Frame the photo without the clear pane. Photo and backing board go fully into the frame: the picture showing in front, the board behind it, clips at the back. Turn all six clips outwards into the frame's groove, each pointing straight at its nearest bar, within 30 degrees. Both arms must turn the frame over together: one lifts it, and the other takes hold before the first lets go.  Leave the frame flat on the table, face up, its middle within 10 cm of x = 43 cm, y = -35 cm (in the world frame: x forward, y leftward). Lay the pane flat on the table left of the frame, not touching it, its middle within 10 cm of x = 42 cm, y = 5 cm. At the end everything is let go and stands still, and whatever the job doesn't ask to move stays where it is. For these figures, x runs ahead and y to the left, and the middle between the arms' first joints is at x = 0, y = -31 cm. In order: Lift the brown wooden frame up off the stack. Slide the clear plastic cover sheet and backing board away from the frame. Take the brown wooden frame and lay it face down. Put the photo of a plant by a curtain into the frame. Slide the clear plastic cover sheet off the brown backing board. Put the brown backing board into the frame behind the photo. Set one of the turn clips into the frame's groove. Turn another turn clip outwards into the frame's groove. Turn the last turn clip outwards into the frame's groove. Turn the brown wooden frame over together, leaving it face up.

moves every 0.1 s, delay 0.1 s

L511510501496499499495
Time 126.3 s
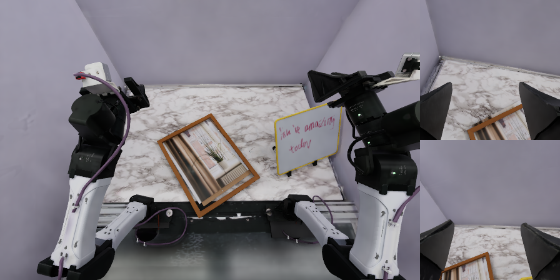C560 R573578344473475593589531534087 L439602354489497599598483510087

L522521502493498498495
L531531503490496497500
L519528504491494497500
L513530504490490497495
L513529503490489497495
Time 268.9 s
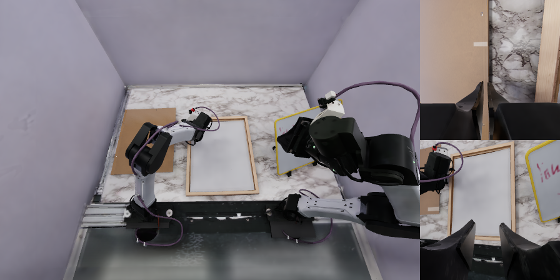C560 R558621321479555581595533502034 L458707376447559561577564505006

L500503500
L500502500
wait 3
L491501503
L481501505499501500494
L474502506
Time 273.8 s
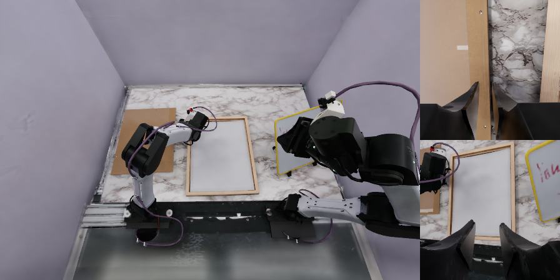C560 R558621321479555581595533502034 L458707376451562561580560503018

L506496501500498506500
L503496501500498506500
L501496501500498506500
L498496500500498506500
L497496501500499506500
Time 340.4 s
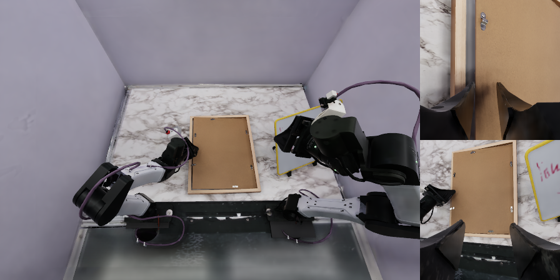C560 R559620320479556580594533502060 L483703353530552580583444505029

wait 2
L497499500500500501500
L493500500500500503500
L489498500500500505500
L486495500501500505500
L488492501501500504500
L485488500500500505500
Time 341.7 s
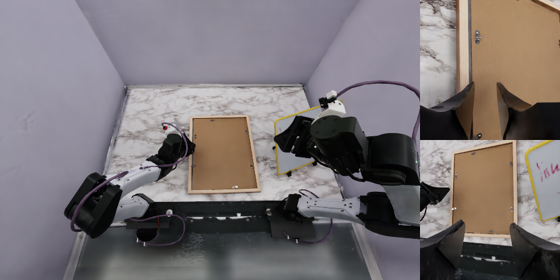C560 R559620320479556580594533502060 L479696354528551581586450502029

L492507495497499502500
L493506496497499502500
L494505497
L496503497
L498501498
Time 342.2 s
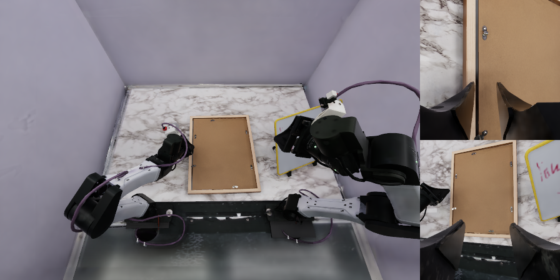C560 R559620320479556580594533502060 L477698353526554580588452505029

hold
L500501499
L500503498
L500503499
L499503499
L499503499
L499503499
L499503499
L499503499
L499502499
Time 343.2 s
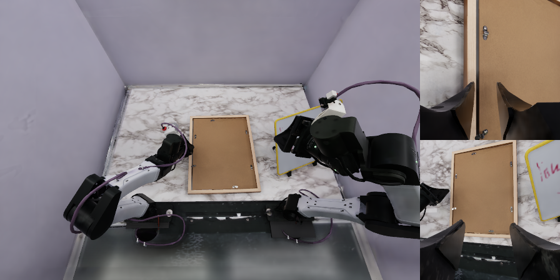C560 R559620320479556580594533502060 L477698353526554580587452504029

hold
hold
hold
L502491498499505503475
L503482495498510506475
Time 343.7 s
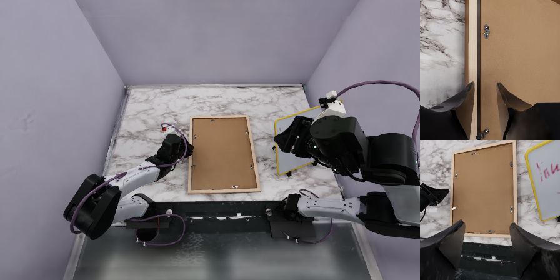C560 R559620320479556580594533502060 L477698353526555579588452504022

L505483492497516510483
L508482493497521512500
L509490490496523514506
L508499487494525516506
L508502485493525517506
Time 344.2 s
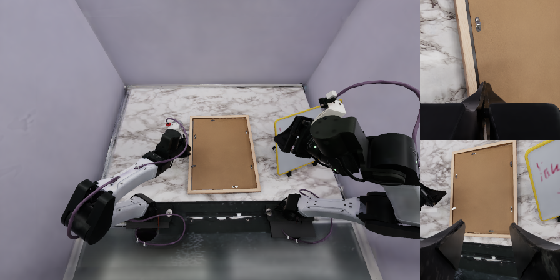C560 R559620320479556580594533502060 L478695349534562571592464487003

L508502486493526517500
L508503486493526517500
L509502485493526517500
L509502485493527517500
L509502484493527516500
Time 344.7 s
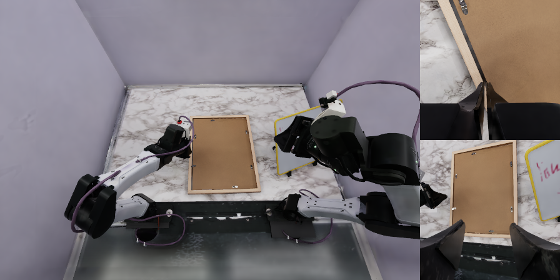C560 R559620320479556580594533502060 L479697346538573557592479466004

L509502483493527516505
L509502482492527516505
L509502482492527516500
L508501483492527516500
L507502482492527516500
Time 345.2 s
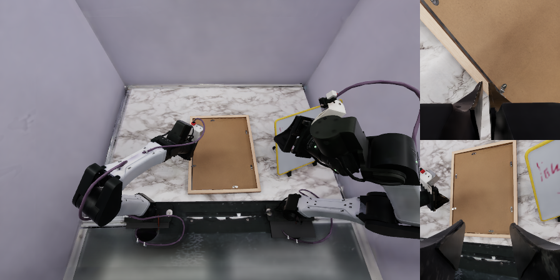C560 R559620320479556580594533502060 L482698342537585538579493439008

L506502481492526517500
L506501481492526517500
L505501481492526517500
L504501483493525517505
L502501483493525518505
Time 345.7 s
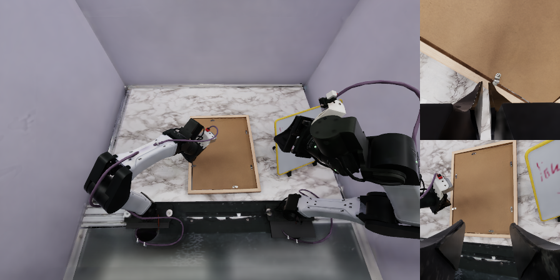C560 R559620320479556580594533502060 L484700337531592522559500420009

L501502483493525518505
L500502484493525519500
L498505487495518515500
L496506491496512511500
L495506494498507508500
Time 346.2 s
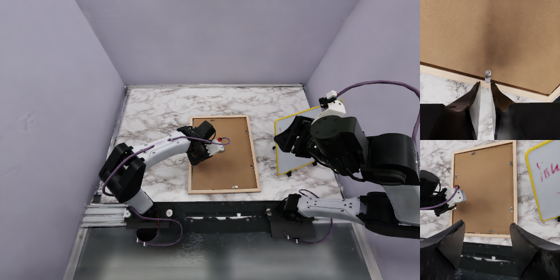C560 R559620320479556580594533502060 L486702332519598508534502406014

L496506496498504506500
L497508495498503505500
L497510495498503505500
L498509495499503504500
L498508494499502504500
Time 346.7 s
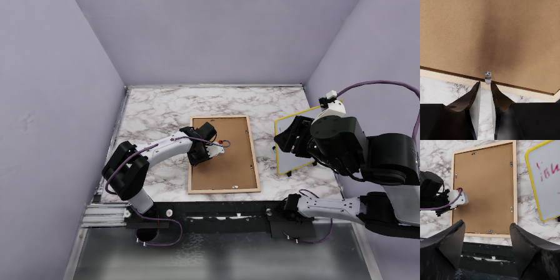C560 R559620320479556580594533502060 L486704333517598508531502405014

L497506494498502504500
L498504495498501504500
L498504495498501504500
L498504495498501504500
L498502495499501503500
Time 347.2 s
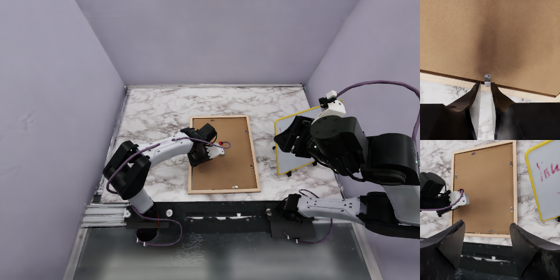C560 R559620320479556580594533502060 L486706332515599507530502405014

L498500496
L497499497
L497499498
L498499499
hold
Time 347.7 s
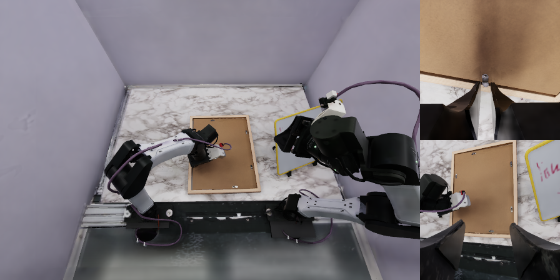C560 R559620320479556580594533502060 L485706331513599506529502404014

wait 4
L501500502499499499500
L502500503
L503500504
L504503503
L504506503
L504505503
L504504503
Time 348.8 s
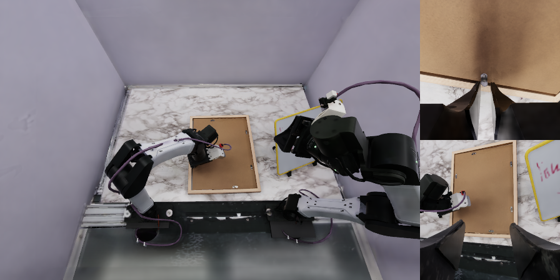C560 R559620320479556580594533502060 L485707331512599505529501404014

L504503504
L504503504
L504503504
L504503503
L504502503
L503501502
L502500501
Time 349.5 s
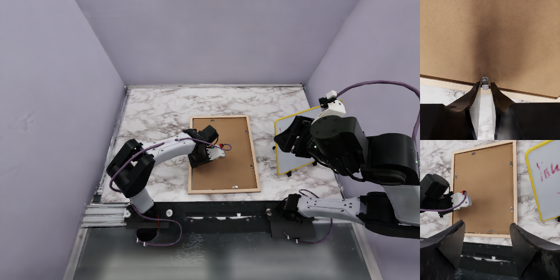C560 R559620320479556580594533502060 L486708332513599506529502404014

L502499501
hold
hold
hold
L501501500
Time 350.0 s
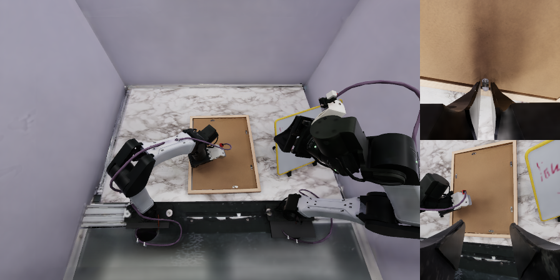C560 R559620320479556580594533502060 L486708332514599505529501404014

L501503501
L501505501499500499500
L500507501
L500505500
L499504500
L499503498
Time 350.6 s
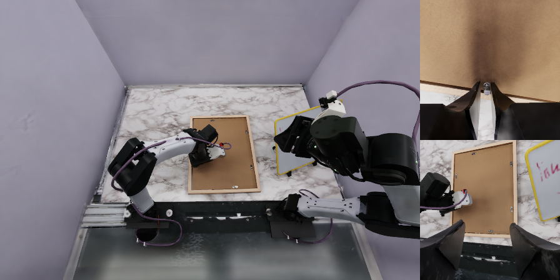C560 R559620320479556580594533502060 L486709332515599505530500405014

L499503498
L499503498
L499503498
L499503498
L499503498
L499503498
L499503498
L499503498
L499503498
L499503498
L499502498500501500485
L499501498500501500485
L498501499500500501491
L498501499500500501492
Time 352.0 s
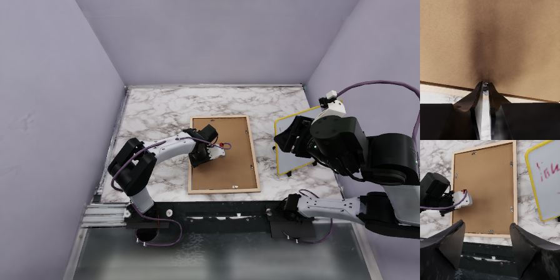C560 R559620320479556580594533502060 L487709332515599504530500404008

L498501499500500501492
L498501499500500501492
L498501499500493504492
L497501500499486507492
L497500500499479510492
L496500501499474513492
L496500500499471514492
L495499499499470514492
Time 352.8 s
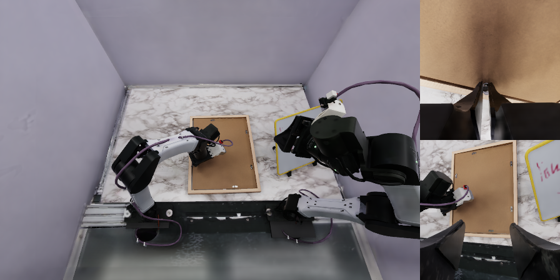C560 R559620320479556580594533502060 L486709333509599506544501410008

L495499499498469513492
L495499498498468513492
L495498498498468512492
L495498498498467510492
L495491501500467509492
